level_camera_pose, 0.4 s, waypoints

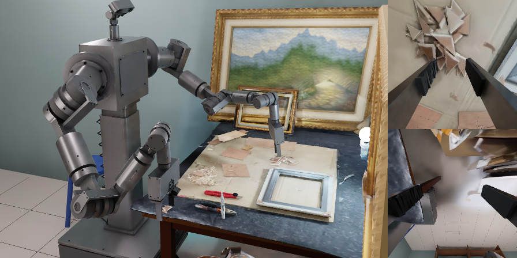R -99 759 1252, 1 100 0, -35 0 -94, 96. L 430 828 1917, 16 99 0, 2 0 -100, 43. Camera 884, 0 34 94, 100 0 0
R475690563501600500465500406096 L607707729516599500502500400043

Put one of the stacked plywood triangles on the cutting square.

L606716729513599500502500400043
